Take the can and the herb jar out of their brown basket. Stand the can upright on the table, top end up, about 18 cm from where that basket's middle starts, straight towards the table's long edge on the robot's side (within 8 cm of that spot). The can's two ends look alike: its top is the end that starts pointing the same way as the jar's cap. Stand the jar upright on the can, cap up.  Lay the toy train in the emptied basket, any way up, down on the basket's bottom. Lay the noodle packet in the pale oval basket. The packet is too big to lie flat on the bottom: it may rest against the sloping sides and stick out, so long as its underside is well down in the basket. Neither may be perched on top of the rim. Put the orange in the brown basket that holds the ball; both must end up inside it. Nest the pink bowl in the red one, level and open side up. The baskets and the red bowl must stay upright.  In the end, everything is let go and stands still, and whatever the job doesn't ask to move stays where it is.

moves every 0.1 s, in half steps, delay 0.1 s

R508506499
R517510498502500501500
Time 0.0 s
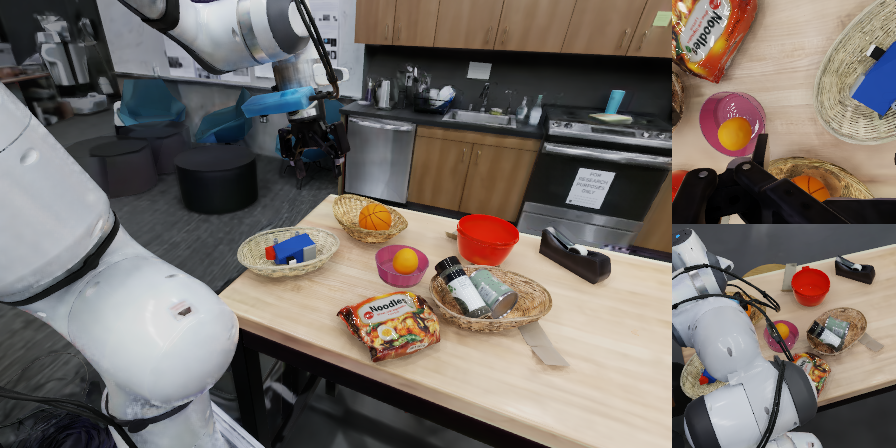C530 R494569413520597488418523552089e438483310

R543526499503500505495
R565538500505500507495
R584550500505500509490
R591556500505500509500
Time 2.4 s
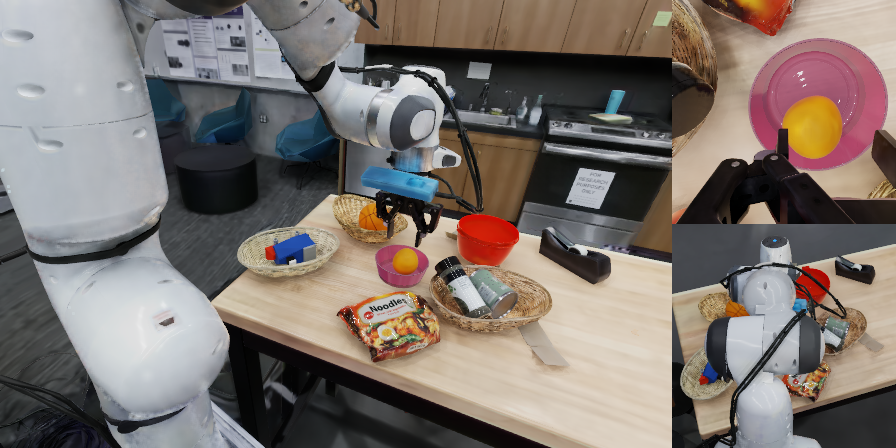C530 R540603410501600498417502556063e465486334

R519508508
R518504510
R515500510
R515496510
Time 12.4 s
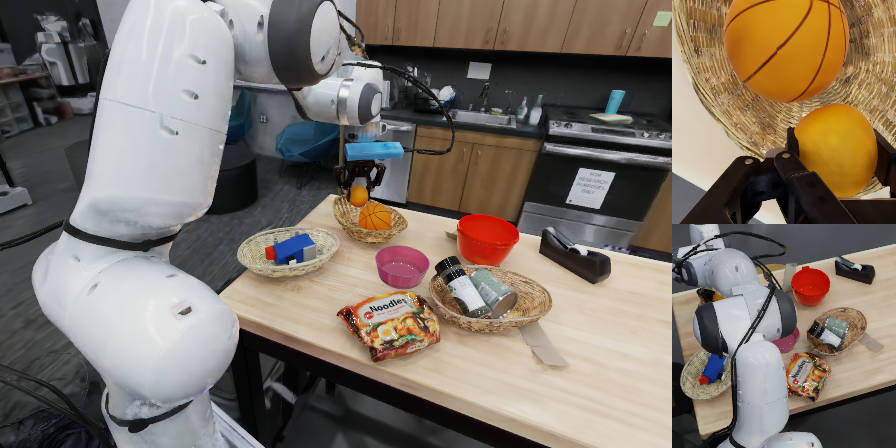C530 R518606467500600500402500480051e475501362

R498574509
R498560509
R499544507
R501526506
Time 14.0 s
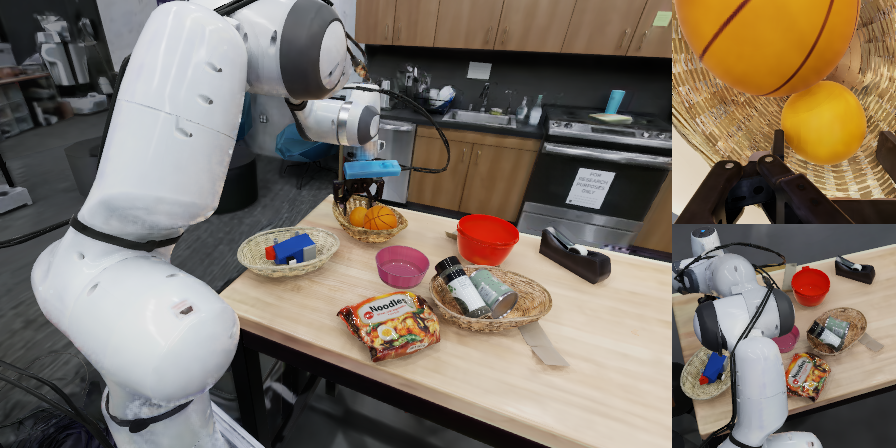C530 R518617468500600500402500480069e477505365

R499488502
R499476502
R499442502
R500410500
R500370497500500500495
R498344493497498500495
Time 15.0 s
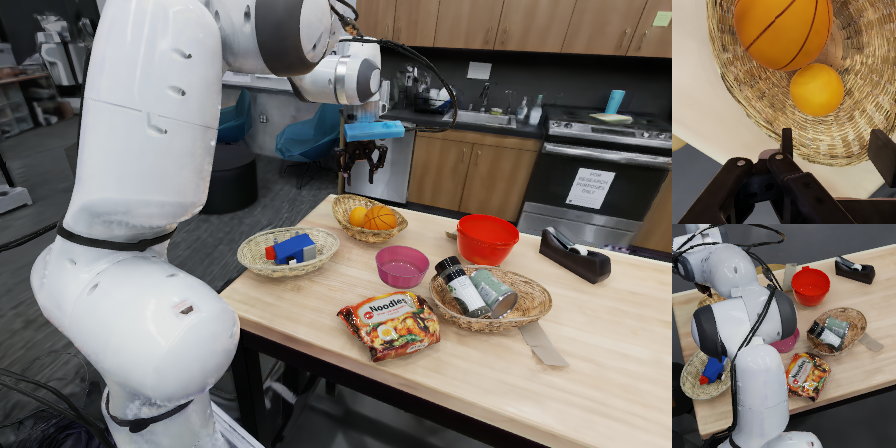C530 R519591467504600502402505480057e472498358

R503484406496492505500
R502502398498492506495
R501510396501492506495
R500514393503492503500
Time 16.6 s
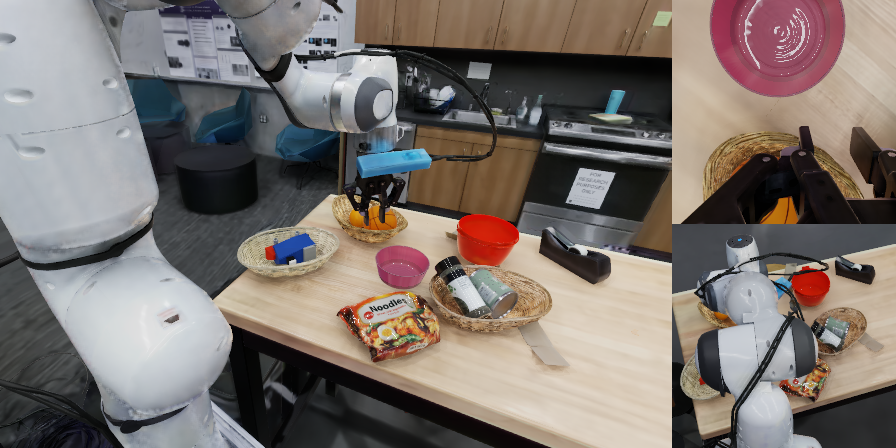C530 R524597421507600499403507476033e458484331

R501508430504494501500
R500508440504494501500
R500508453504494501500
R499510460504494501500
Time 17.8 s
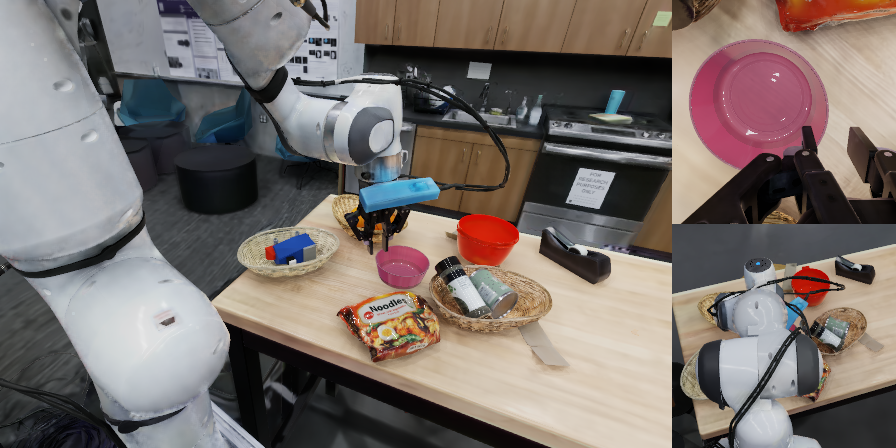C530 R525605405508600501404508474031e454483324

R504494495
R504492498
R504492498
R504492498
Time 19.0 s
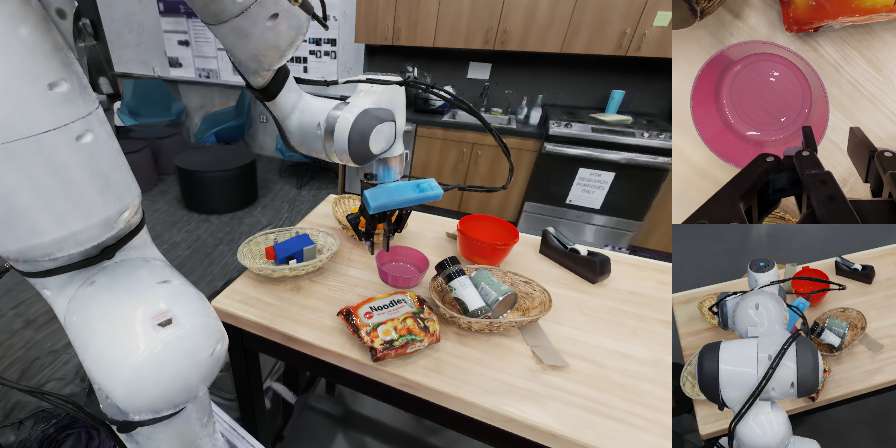C530 R525605404507600502405508471031e453483323

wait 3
R500516497
R499530494
R501554493
R505572497
R507568501
R509556505
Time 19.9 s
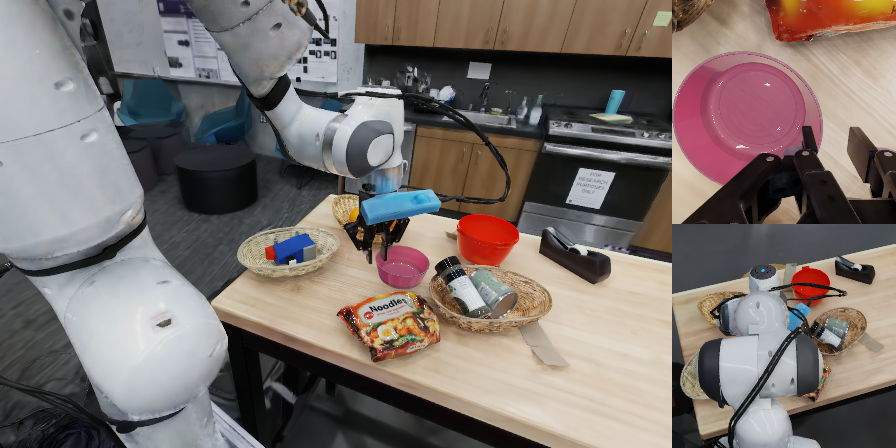C530 R524610402506600502404507472031e455483325

R509534508500500497491
R511518509501500496491
R511510509501500496472
R510506506501500496479
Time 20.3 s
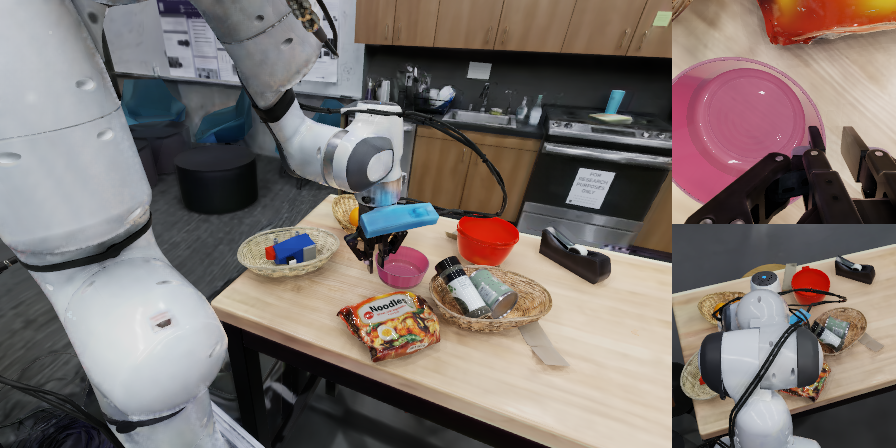C530 R524615402506600502404506472020e457483327

R510506506500500497482
R509506505500500497493
R509508505500500497495
R507508504500502497495
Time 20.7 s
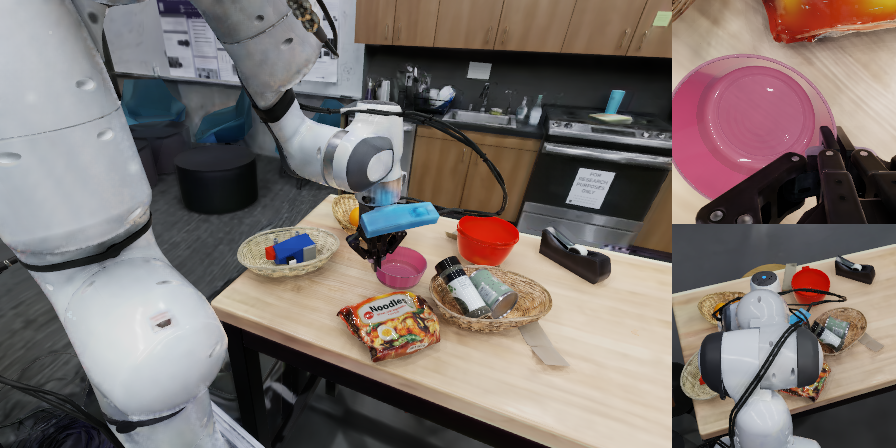C530 R525615403507600502404507471006e457483327

R506508502498502499495
R503508500
R500508500
R500508500
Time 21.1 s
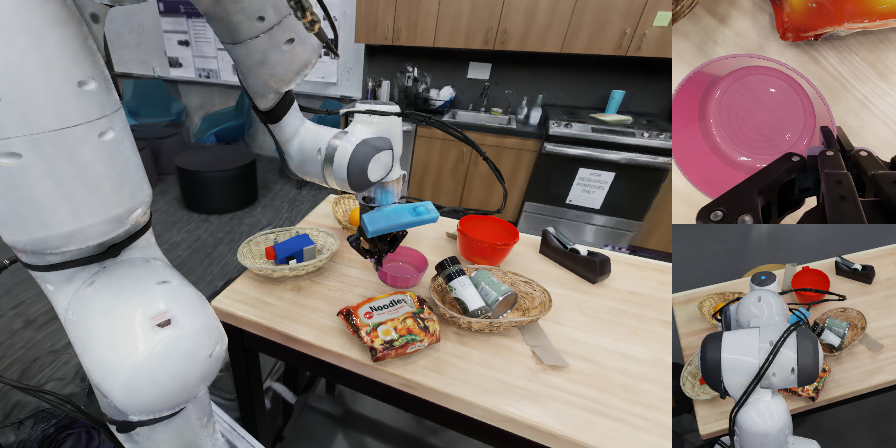C530 R525615403508600503405509472005e458483328

R500508500
R500496500
R500484500
R500452500
R500418500
R498374499
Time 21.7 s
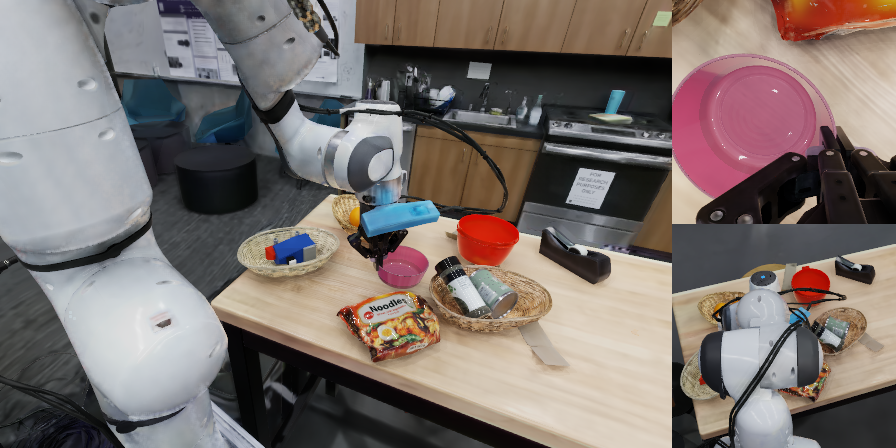C530 R526614403508600503404509472005e457483327

R494342495
R501334498
R509336502
R529368512501498506496
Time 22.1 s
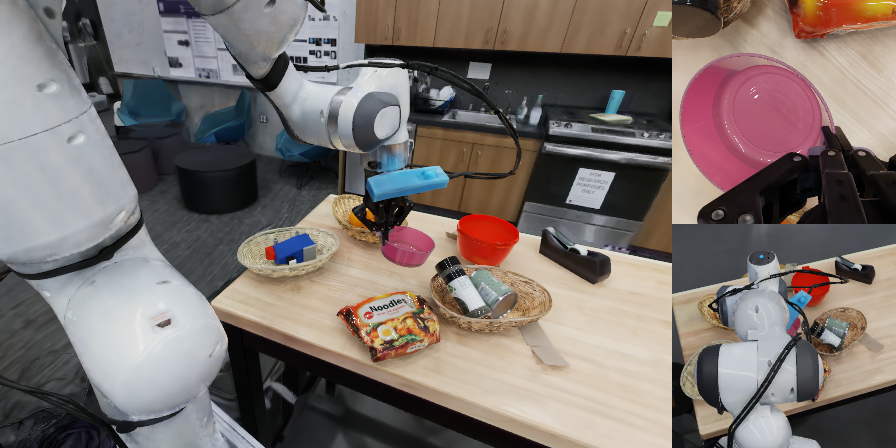C530 R528596404509600501404509473004e452482322

R547400521501498508496
R552432525499496510497
R564458533498496512497
R572474539497494513497
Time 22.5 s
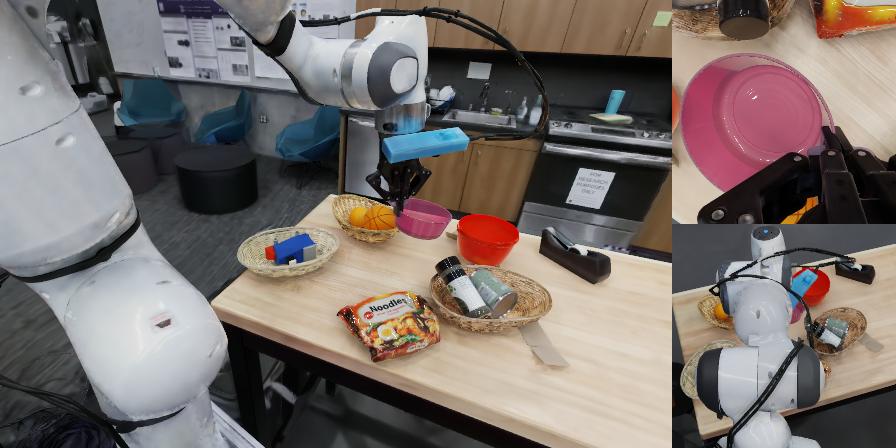C530 R535582406510600501404510474004e451482321

R582478545498494514497
R560482537500494513497
R563482540501494511497
R563482543501494511497
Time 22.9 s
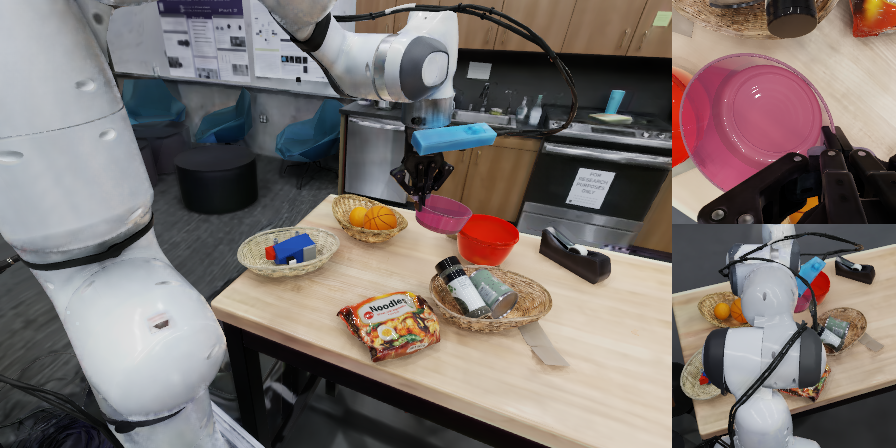C530 R546582410507600500404507474004e460484328

R574478546501494511497
R556478539501494511497
R560482540501494511497
R565486544501494511497
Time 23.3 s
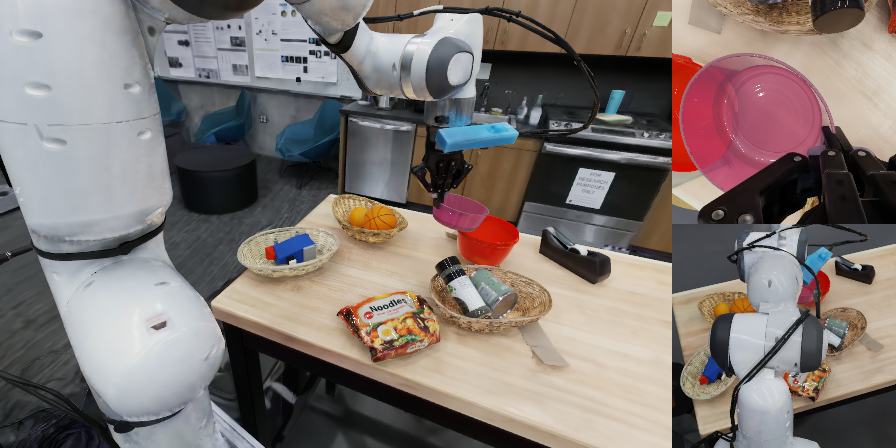C530 R557582414506600499403505475004e468487335

R574486549501494511497
R555484541502494510497
R558492543501494511497
R556496542501492511497
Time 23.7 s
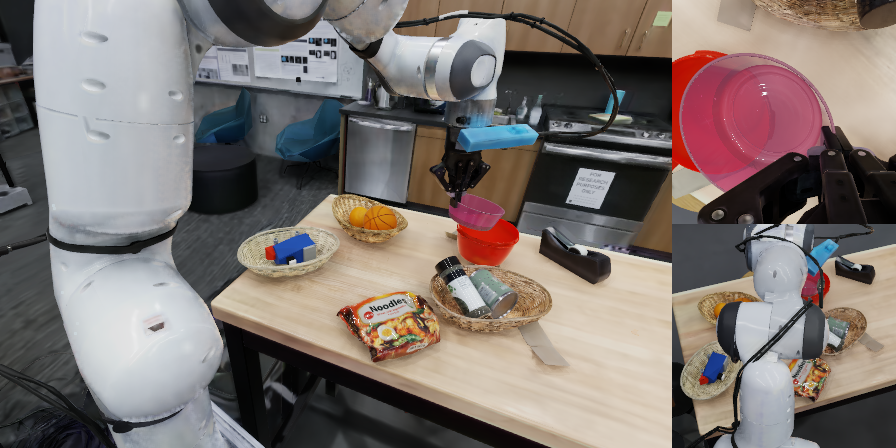C530 R567584418504600498403504475004e477492342

R558496543503492513497
R549494538504494511497
R539496535502494510497
R527496530504494508497
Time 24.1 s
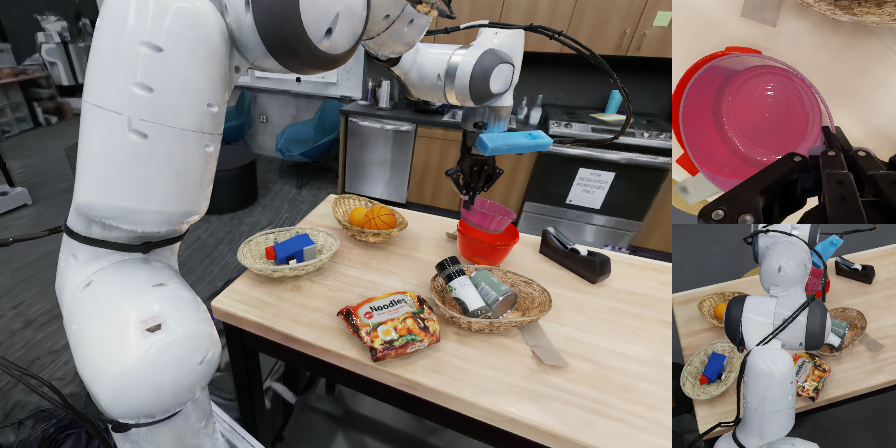C530 R576587422502600497403501475004e484497347

R518494528504492508497
R512490526504492508497
R508486522504492508497
R505482519504494508497
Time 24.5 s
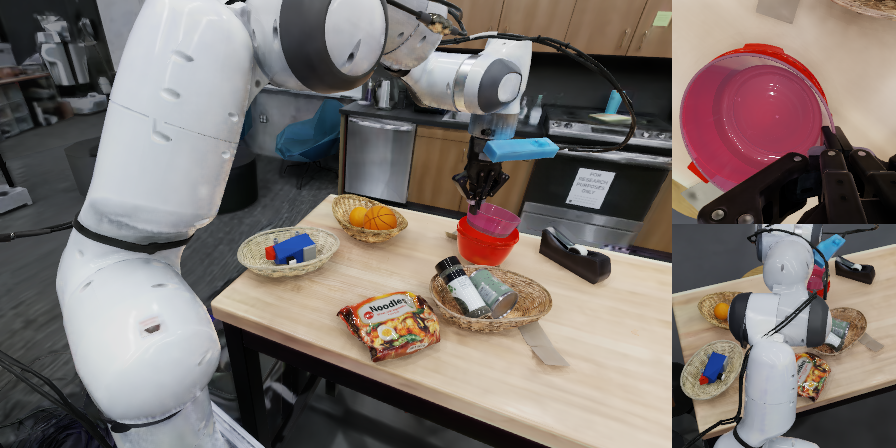C530 R580591424501600497403500475004e489502351

R499484517504494508497
R496486515505494507497
R493488515505492507497
R491484514505492507497
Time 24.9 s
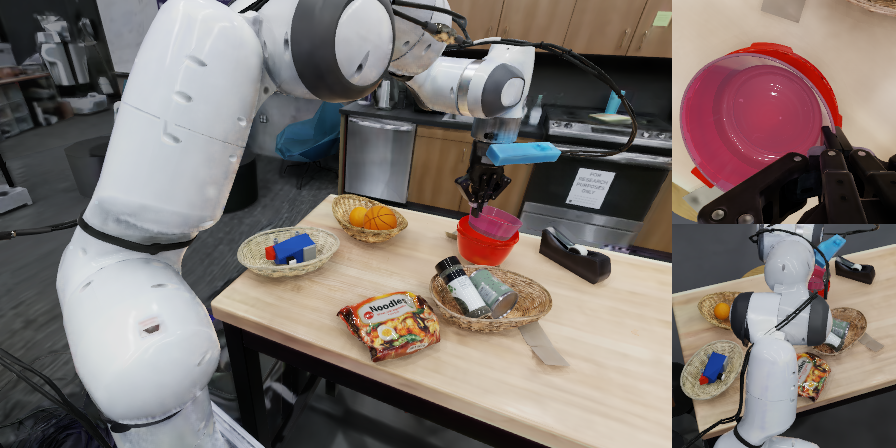C530 R582593424500600496403499475004e491504352

R493480515505492507497
R493476515506494505497
R493472515506494505497
R491470514506494505497
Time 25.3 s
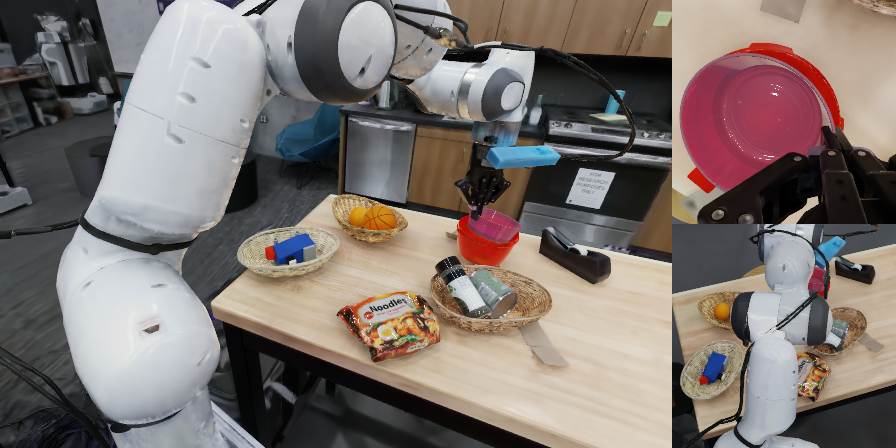C530 R582594424500600496403499475003e491504352

R490470515506494505497
R491474511505494504497
R493482505
R494490501
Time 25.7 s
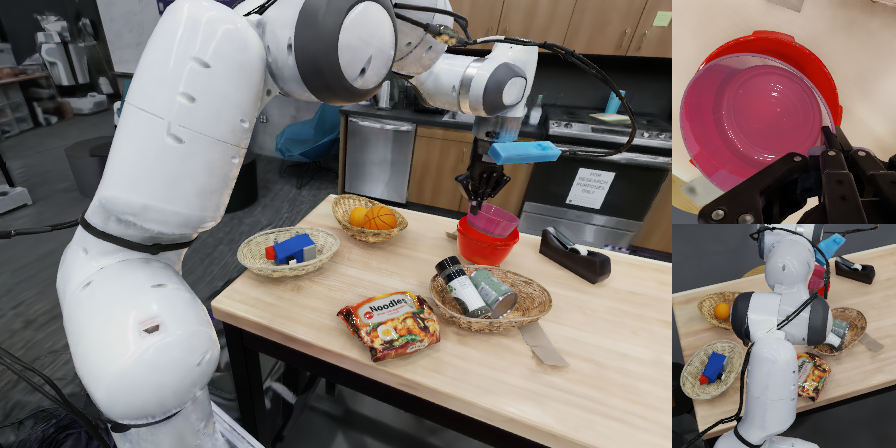C530 R582592426498600499404498473004e491504352

R494496498
R494498498
R494500498
R496500499
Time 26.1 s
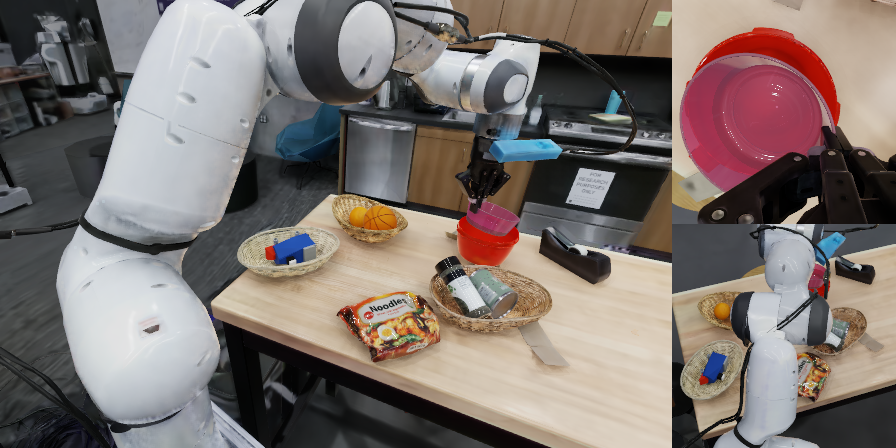C530 R581591426498600499404497472003e491504352

R497500497
R497500497
R497500497
R497500497
R497500497
R497500497
R497502497
hold
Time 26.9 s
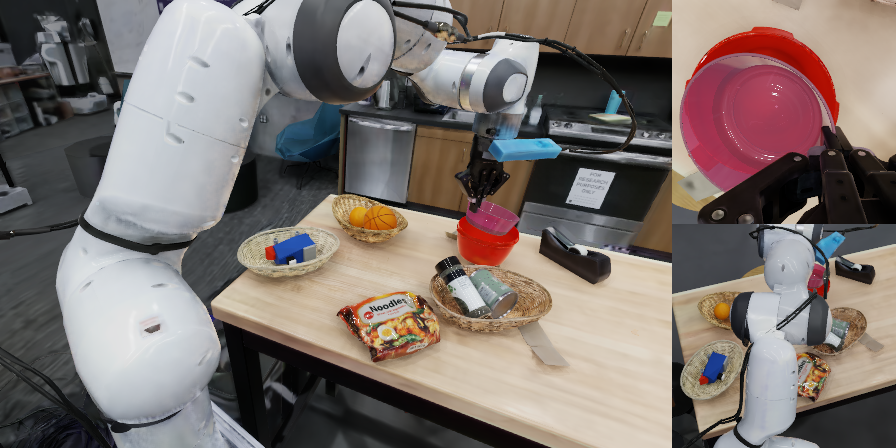C530 R581591426498600499404497472003e491504352

hold
hold
hold
hold
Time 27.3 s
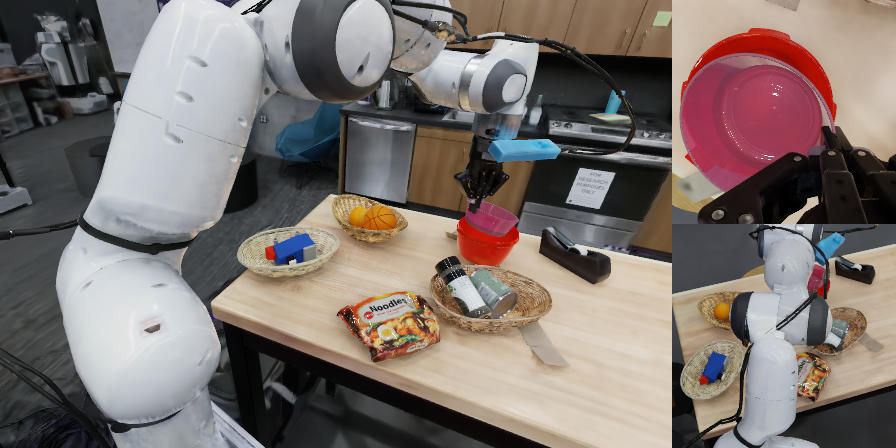C530 R581591426497600498404497472003e491504352

hold
R503506500501502496497
R504512501501502493497
R506530499502502488497
R506546499503502484497
R505556497502502486497
R504560495500500487497
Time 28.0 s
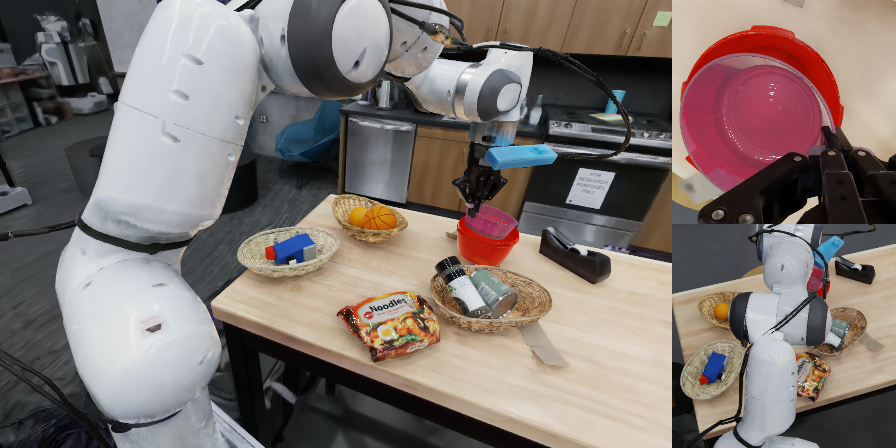C530 R581595427501600500404501472003e490503352

R504548495499500492497
R505536497498502493497
R507522498499502494497
R510514501499502494497
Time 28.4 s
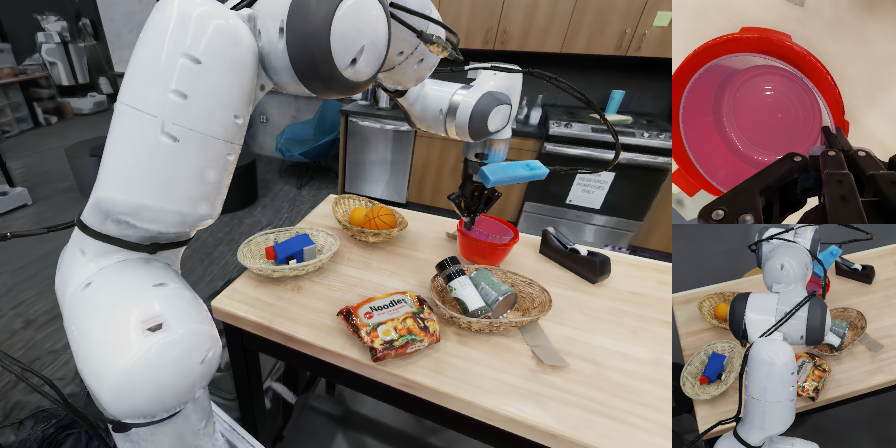C530 R580602426503600501404503471003e489503352

R512508502
R512506502
R516504503499502494514
R520504504499502494513
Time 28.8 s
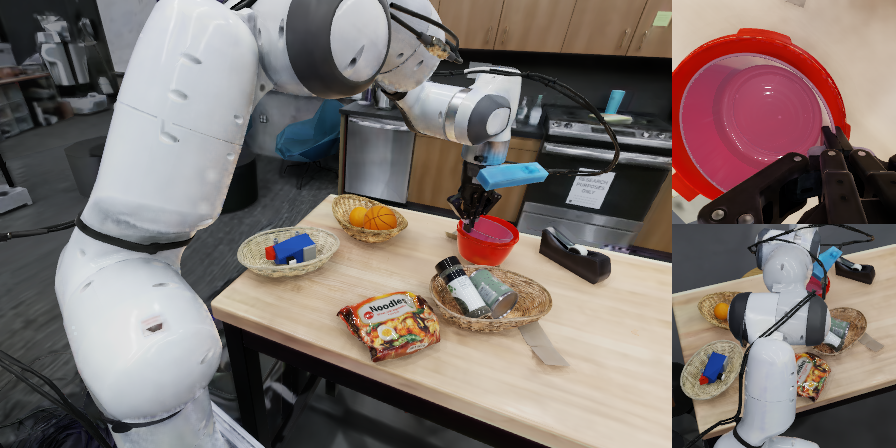C530 R580603426503600501404504472004e489503352

R519494505498500496512
R517482504
R507460495494498495506
R497442485488498495506
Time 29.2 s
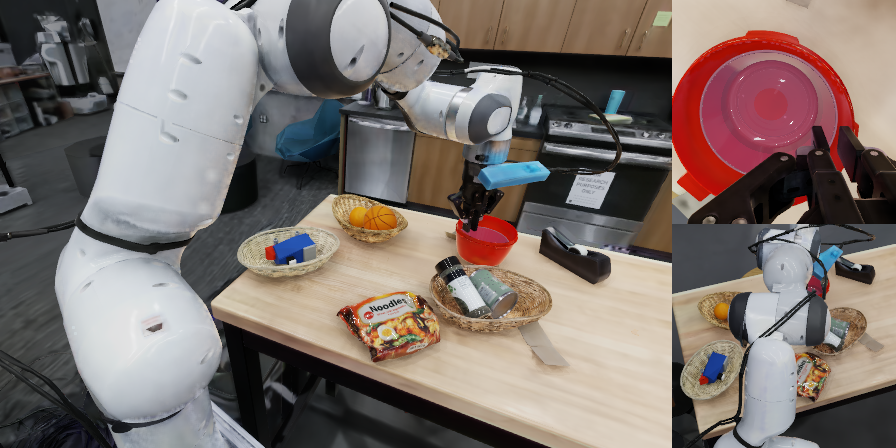C530 R581602426504600501404505472017e489502352

R477436462481496495518
R462438445478496495513
R461454444478496495510
R450472432478496495514
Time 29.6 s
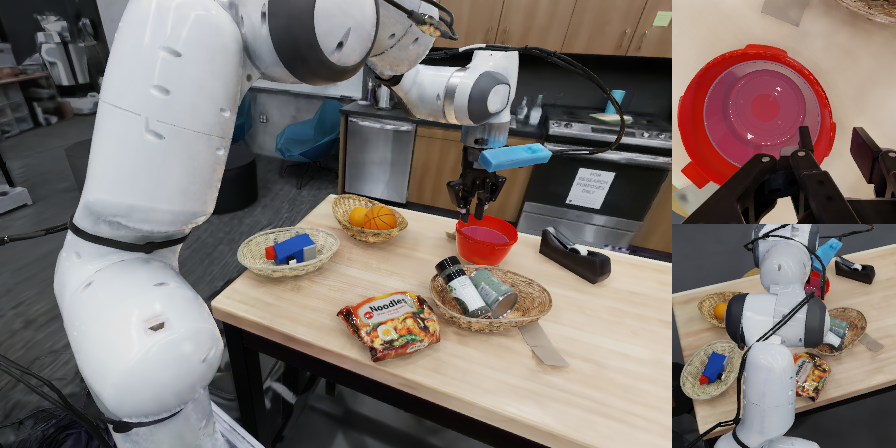C530 R578594422507600495405505469036e485499349

R444484424478498495513
R437492416477498496510
R451494433483498496500
R450494432483498496513
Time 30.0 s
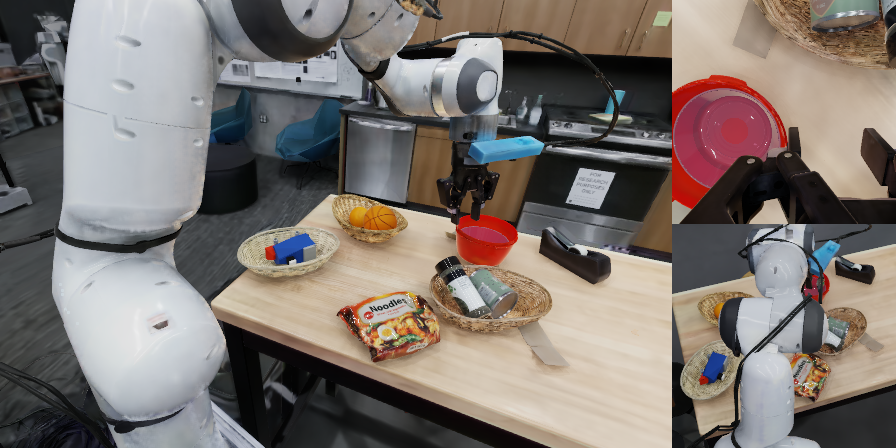C530 R571591412508599486406503466049e479494345

R453494432481496495513
R453494432481496495509
R458494441484498494500
R464496449484498494507
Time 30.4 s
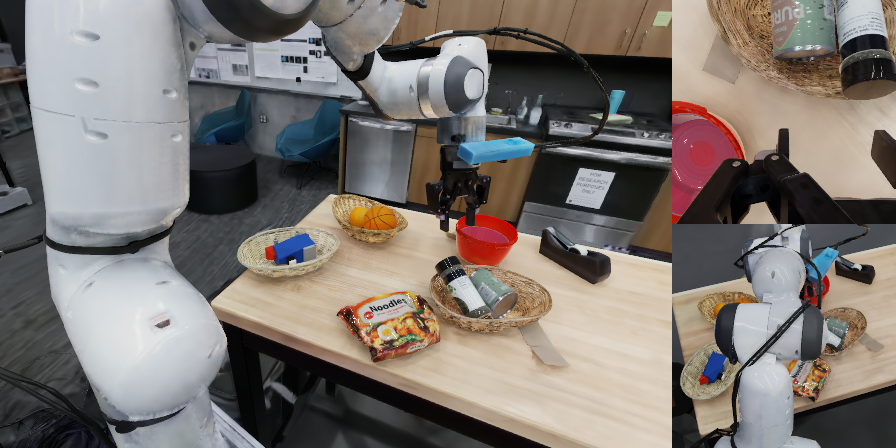C530 R564591403510597479407501463063e474490340

R472500456487498494507
R480502462487498494500
R484504469488500495500
R491502474490500494500
